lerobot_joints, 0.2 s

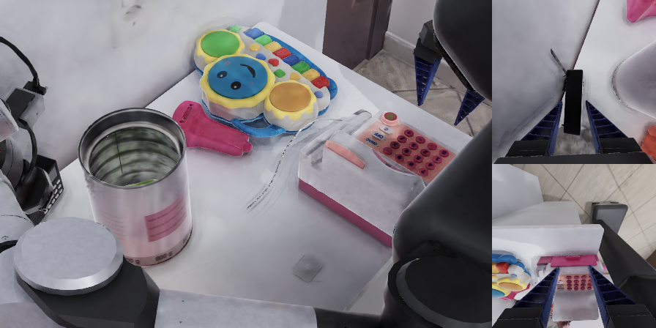R joints -58 -114 53 -130 -121 62 29, 238 -263 72, -1 26 -97, -100 -2 1, 58. L joints 87 158 95 -59 119 59 145, 568 219 57, 31 -37 -88, -91 -39 -15, 48. Camera -75 510 877, 43 -49 -76, -75 -66 0
{"right_j1.pos": -57.7, "right_j2.pos": -113.7, "right_j3.pos": 53.1, "right_j4.pos": -130.2, "right_j5.pos": -121.1, "right_j6.pos": 61.8, "right_j7.pos": 29.2, "right_grip.pos": 56, "left_j1.pos": 87.0, "left_j2.pos": 157.9, "left_j3.pos": 95.2, "left_j4.pos": -58.6, "left_j5.pos": 119.3, "left_j6.pos": 58.5, "left_j7.pos": 145.5, "left_grip.pos": 46}

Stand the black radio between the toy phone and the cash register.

{"right_j1.pos": -59.0, "right_j2.pos": -115.1, "right_j3.pos": 51.9, "right_j4.pos": -129.4, "right_j5.pos": -123.4, "right_j6.pos": 63.9, "right_j7.pos": 28.2, "right_grip.pos": 56, "left_j1.pos": 87.7, "left_j2.pos": 159.4, "left_j3.pos": 95.0, "left_j4.pos": -57.2, "left_j5.pos": 119.1, "left_j6.pos": 57.8, "left_j7.pos": 145.9, "left_grip.pos": 43}
